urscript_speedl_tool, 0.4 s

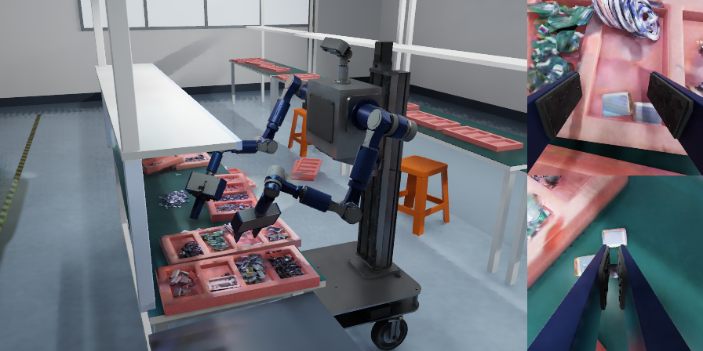R -276 802 1730, -32 79 -53, -86 -1 52, 7. L -66 798 1549, -30 79 53, 87 0 49, 66. Camera 857, 0 34 94, 100 0 0

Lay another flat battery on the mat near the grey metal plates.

speedl(in_tool([0.001, 0.003, 0.002, 0.00, 0.00, 0.00]), a=5) # right
rq_move(255) # right
speedl(in_tool([0.000, 0.000, 0.000, 0.00, 0.00, 0.00]), a=5) # left
rq_move(70) # left
